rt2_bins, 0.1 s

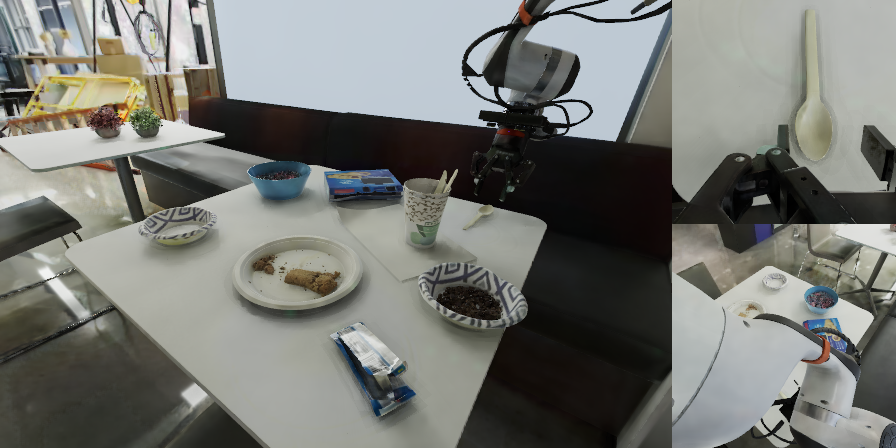R 437 -356 48, 3 50 -86, 99 -10 -2, 57. Camera 268 471 345, 55 -70 -45, -79 -62 0

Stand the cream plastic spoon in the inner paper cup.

0 127 128 128 128 128 128 91
